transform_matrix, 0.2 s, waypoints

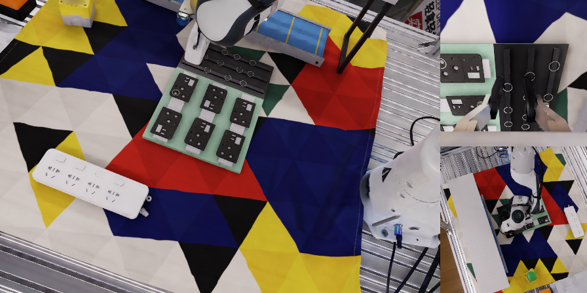R 509 -188 49, 0 -1 -100, 1 -100 1, 26. Camera 399 423 743, -1 -49 -87, -94 -30 18
matrix: 1.000 0.005 0.002 0.509 0.005 -1.000 -0.011 -0.188 0.001 0.011 -1.000 0.049; gripper: 0.026

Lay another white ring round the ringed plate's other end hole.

matrix: 1.000 0.001 -0.004 0.520 0.001 -1.000 -0.005 -0.237 -0.004 0.005 -1.000 0.042; gripper: 0.027
